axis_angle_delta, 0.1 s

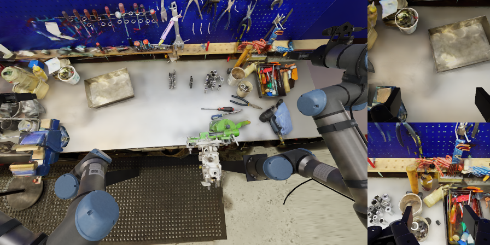R 496 -583 448, 68 4 -73, 3 -100 -2, 64. L 373 584 434, 49 2 -87, 3 -100 -1, 88. Camera 68 -29 995, 26 -4 -96, -8 -100 2

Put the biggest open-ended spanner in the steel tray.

right position: 7.5 -0.5 1.9; rotation: -0.02 -1.00 0.01 10.5; gripper: 6.4
